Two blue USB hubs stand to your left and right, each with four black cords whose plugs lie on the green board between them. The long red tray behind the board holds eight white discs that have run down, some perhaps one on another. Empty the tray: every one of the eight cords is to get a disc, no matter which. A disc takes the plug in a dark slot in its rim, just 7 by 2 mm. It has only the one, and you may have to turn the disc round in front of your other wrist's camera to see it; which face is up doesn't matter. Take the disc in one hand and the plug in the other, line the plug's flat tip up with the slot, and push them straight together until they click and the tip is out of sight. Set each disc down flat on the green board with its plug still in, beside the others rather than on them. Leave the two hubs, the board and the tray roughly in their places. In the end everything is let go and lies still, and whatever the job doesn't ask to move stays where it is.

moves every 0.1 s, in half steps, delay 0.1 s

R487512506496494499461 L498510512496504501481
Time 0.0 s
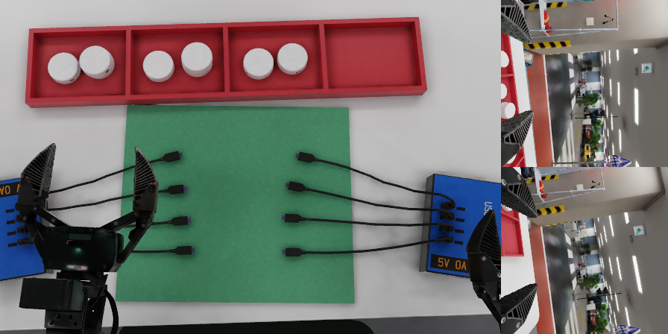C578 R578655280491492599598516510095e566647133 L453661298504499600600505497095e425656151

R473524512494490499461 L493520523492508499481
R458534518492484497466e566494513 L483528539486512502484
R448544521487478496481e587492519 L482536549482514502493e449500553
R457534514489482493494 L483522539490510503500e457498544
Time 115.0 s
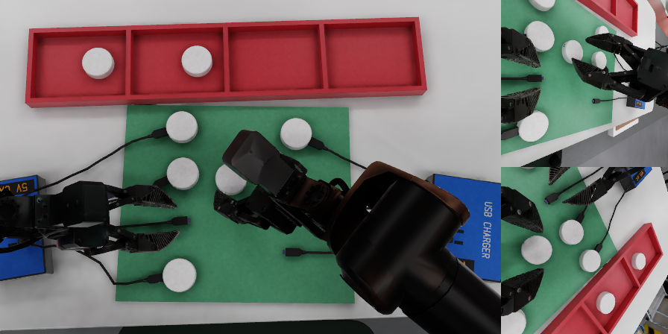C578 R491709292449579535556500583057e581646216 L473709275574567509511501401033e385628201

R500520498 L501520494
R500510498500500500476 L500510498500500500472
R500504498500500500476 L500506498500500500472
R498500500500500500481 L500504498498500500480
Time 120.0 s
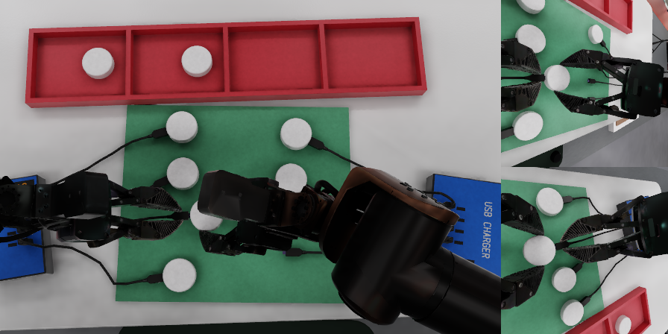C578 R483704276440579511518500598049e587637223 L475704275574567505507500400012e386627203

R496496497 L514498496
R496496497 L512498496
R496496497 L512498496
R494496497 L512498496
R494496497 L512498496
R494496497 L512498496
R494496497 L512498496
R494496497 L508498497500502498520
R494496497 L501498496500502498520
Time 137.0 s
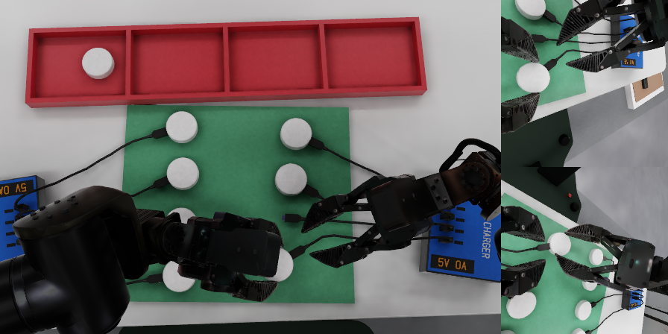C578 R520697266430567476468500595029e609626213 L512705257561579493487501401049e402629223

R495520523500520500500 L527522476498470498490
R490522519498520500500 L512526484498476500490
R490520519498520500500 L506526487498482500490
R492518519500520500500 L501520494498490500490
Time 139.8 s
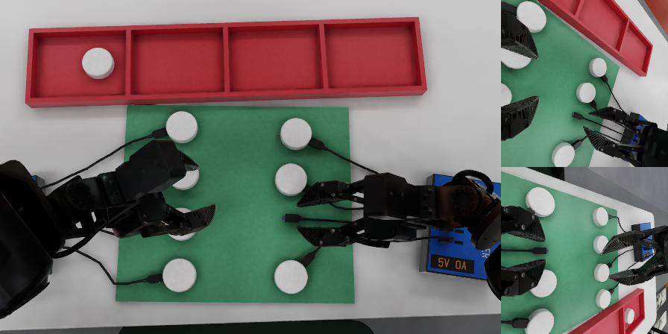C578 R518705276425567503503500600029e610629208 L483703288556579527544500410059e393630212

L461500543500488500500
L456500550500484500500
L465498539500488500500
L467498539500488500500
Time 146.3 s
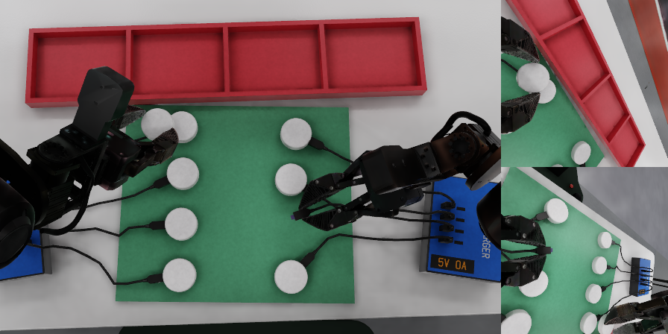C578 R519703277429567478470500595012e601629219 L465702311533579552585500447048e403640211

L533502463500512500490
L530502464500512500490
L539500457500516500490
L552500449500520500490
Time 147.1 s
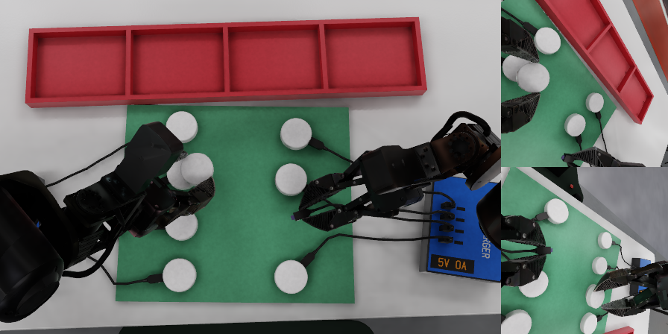C578 R519703277429567477469500595012e601629219 L482703293544579543571500430048e402642207

L539500459500518500490
L535498463502518500490
L536496465502518500490
L534498465500518502490
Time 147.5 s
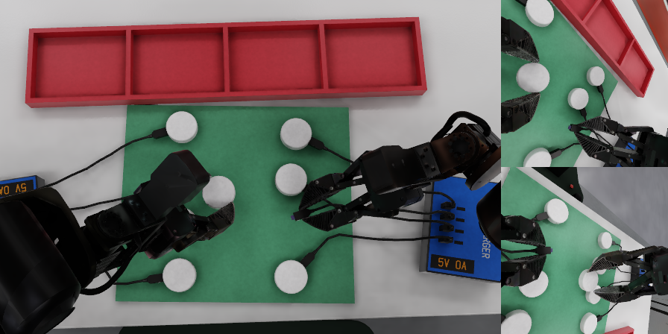C578 R519703277429567477469500595012e601629219 L491704283549579537560499420048e401641207

L534498467502520500490
L530498470502520500490
L526500470500518502490
L525498477500518500490
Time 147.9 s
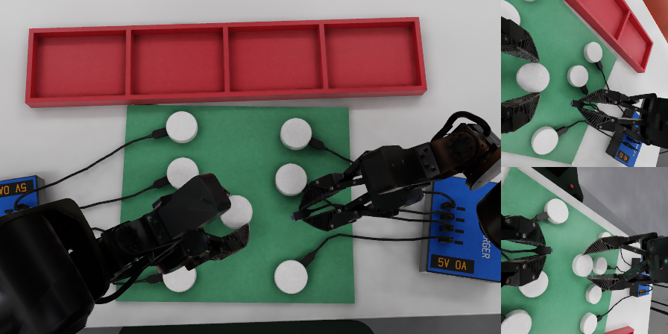C578 R519703277429567477469500595012e601629219 L496704277553579531551499414048e401640209

L525496477502518500490
L522498481502518500490
L522498483500518500490
L509498495500510502490
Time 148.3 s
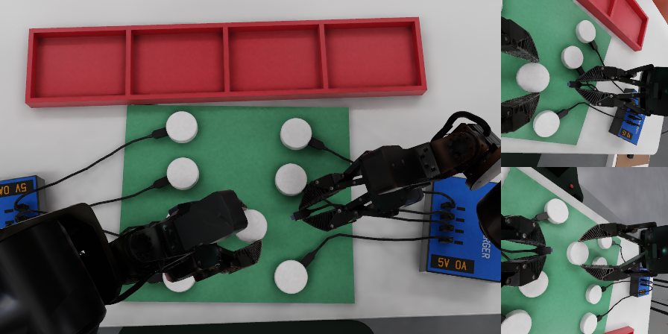C578 R519703277429567477469500595012e601629219 L502704271557579522537499407048e401638211

L510500503502510502490
L517500504502512500490
L515500504500510500490
L511500507500510500490
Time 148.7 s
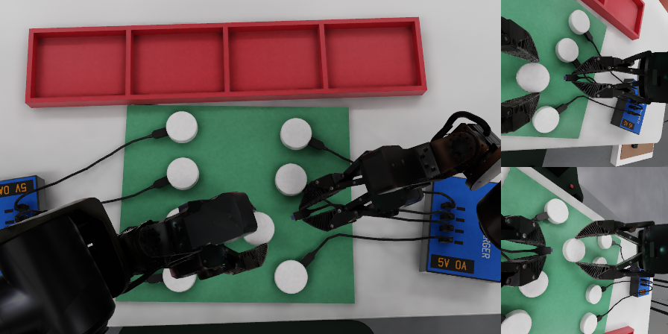C578 R519703277429567477469500595012e601629219 L504704271558579519532500405048e402637214

L513498508502512500490
L511498507502512500490
L511498505500510500490
L507500507500508500490
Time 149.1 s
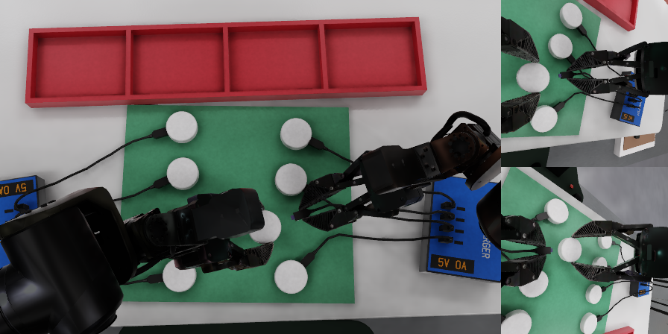C578 R519703277429567477469500595012e601629219 L507704272560579514524500403048e403636217

L505498505
L501500504
hold
hold
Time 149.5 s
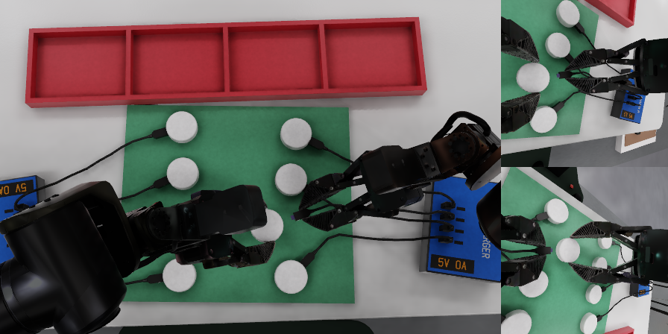C578 R519703277429567477469500595012e601629219 L508704272560579513521500402048e403635219

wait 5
L493500509500508500490
L484502518500514500490
L467506539502522502490
L458510548500528502490
L451512557501530504490
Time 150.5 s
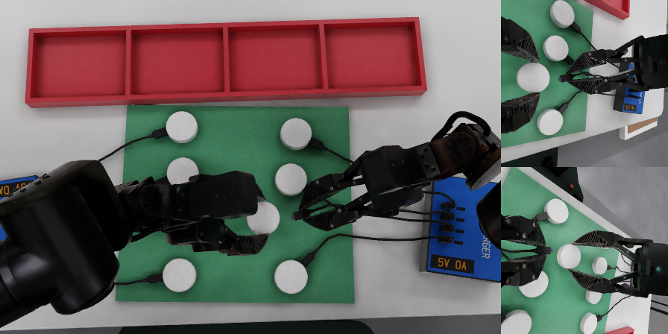C578 R519703277429567477469500595012e601629219 L504705277562578502504499400048e404631223

L453512559502532502490
L458512552502532502490
L460514548500530502490
L474518534500528502490
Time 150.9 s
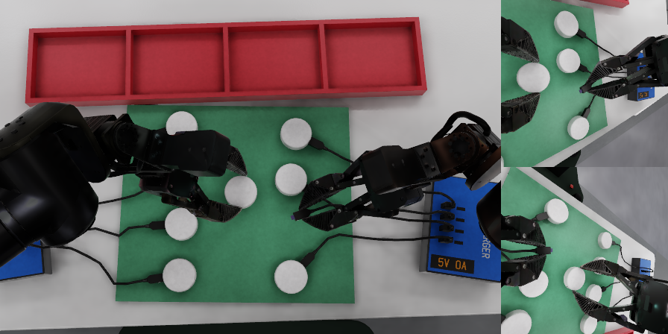C578 R519703277429567477469500595012e601629219 L497706286561578489482500402048e407627229

L483522522500524502490
L491520509500514500490
L495514507500504500490
L496508501500502500516
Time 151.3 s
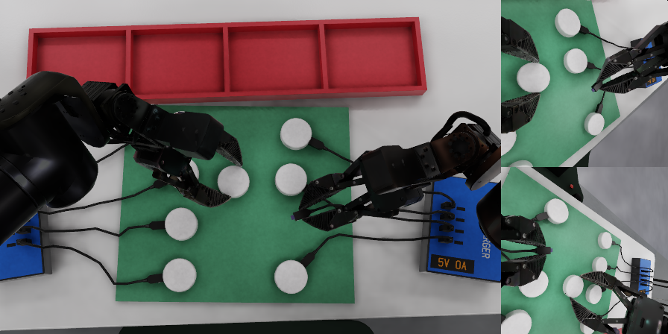C578 R519703277429567477469500595012e601629219 L494710289559579480468500405048e415627233

L500504498500500500516
L498502500498500500514
L500502500498500500506
hold
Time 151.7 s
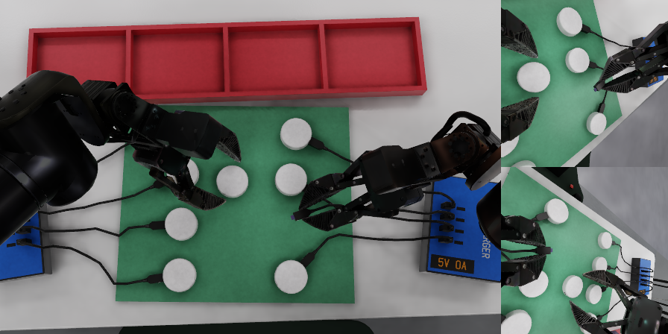C578 R519703277429567477469500595012e601629219 L494710289558579479467500406063e415627233

hold
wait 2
L500500500500492500500
L500500500500486500500
L500502498500476500500
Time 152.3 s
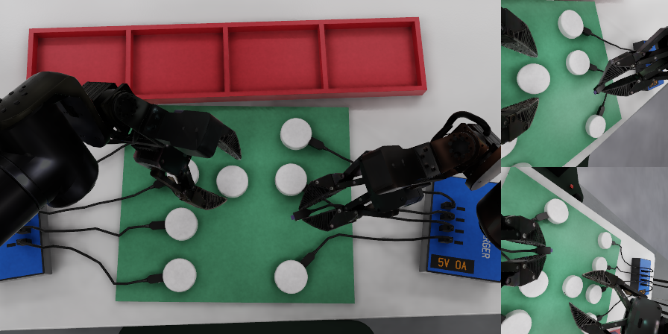C578 R519703277429567477469500595012e601629219 L494710290559579482471500404064e414627233

L500502498500468500500
L501500494500466500500
L503500496500466498500
L503500496500466498500
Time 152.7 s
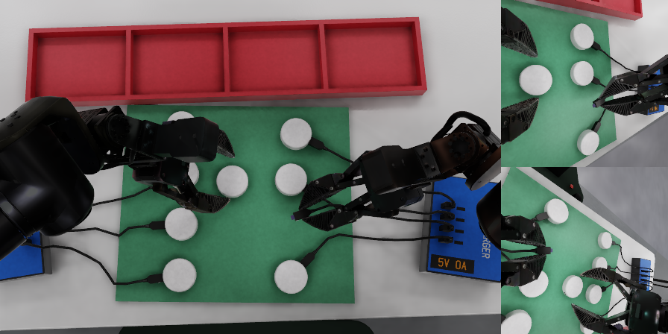C578 R519703277429567477469500595012e601629219 L494711291561579499497501400064e407629227

L501500496498466500500
L503500494500466498500
L504498497500466498500e489528465
L499502494498466498500
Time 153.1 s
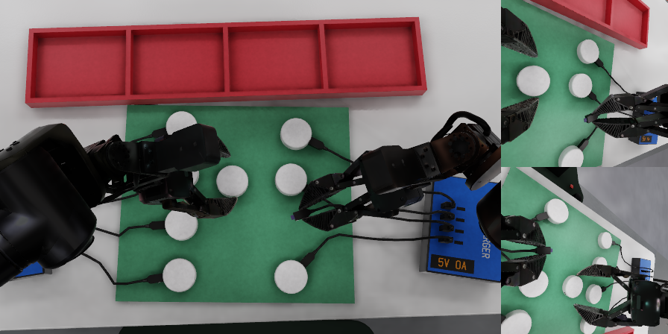C578 R519703277429567477469500595012e601629219 L493712291559579514523501403064e404632222

L506498497500464498500
L505500495500472498500
L507500495500482498500
L502500498500492498470
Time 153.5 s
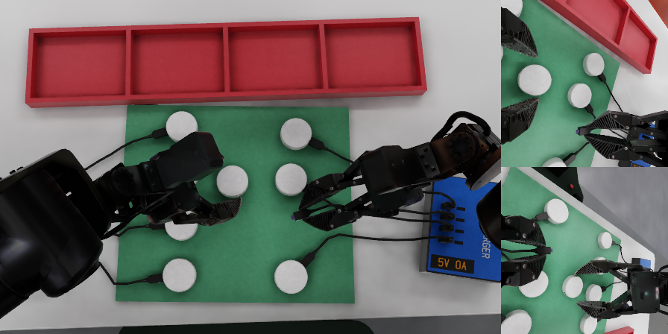C578 R519703277429567477469500595012e601629219 L493712291556579526541501409064e403636217

L504498497500498498470
L502498500500500500477
L500502498498500500486
L502500500500500500486
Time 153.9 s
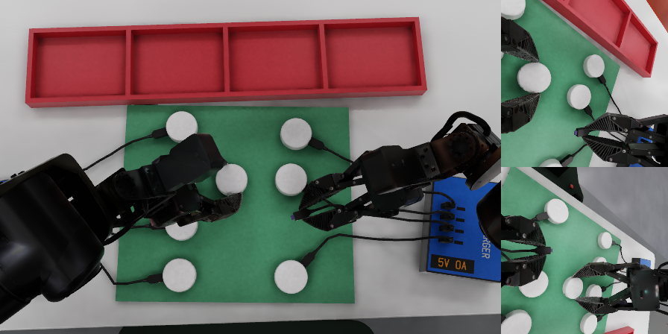C578 R519703277429567477469500595012e601629219 L494711291555579527543500410048e404637216

L502500500500500500486
L500490500
L500480500
L505468493500508500490
L506466487502514500490
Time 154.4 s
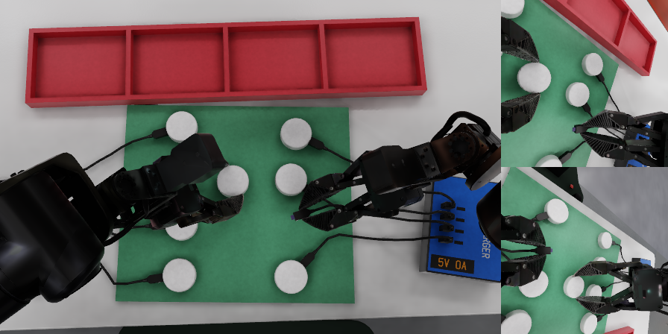C578 R519703277429567477469500595012e601629219 L494708290556579525541499409048e403636216

L511476474502516500490
L515488462500516500490
L517494457500516500490
L517494459502516500490
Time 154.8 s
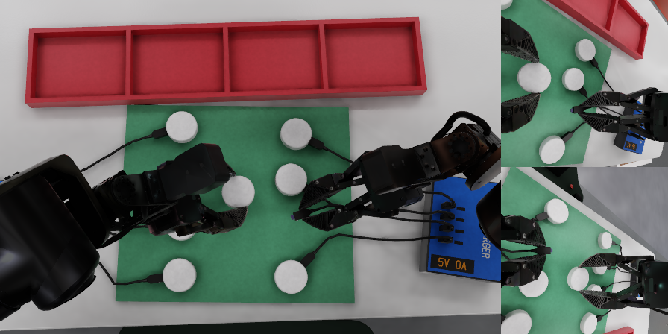C578 R519703277429567477469500595012e601629219 L497705284559579519532499405048e401634217

L515496462500516502490
L515496464500516500490
L512494468502516500490
L510496468500516502490
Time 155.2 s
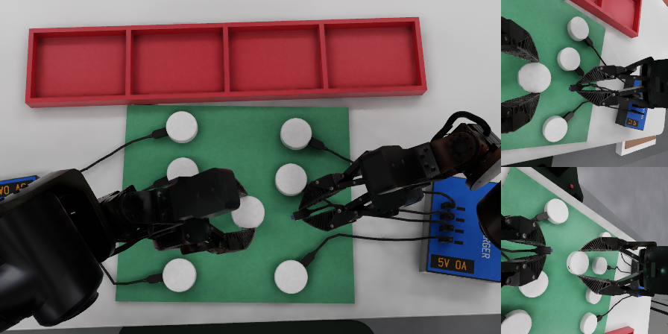C578 R519703277429567477469500595012e601629219 L500704276561579513521500402048e400633217

L513496474500518500490
L514496480502518500490
L513502492500514502490
L514502502500512502490
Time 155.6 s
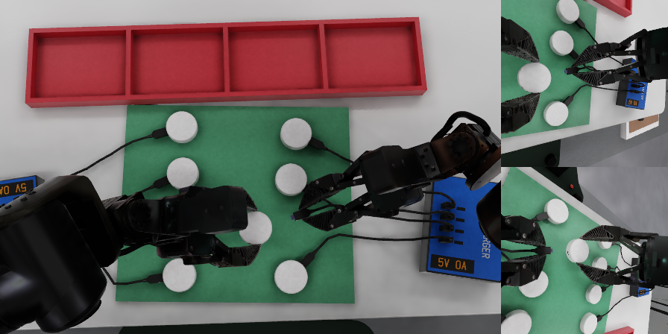C578 R519703277429567477469500595012e601629219 L503704271561579505509500400048e400632218

L513500506502510500490
L511502505500510500490
L511504505500512500490
L511500507502510500490
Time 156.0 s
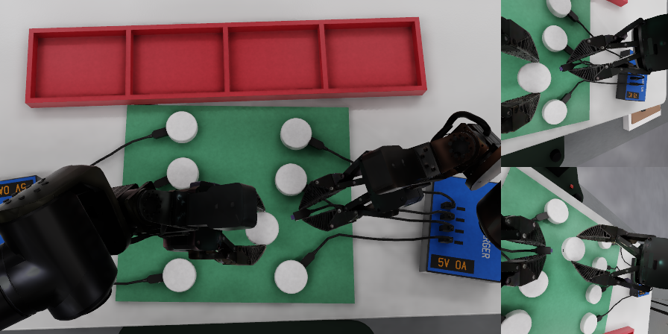C578 R519703277429567477469500595012e601629219 L506704271562579500501500400048e402631221

L507502505500508502490
L507502505500508500490
L505500505
L498502502
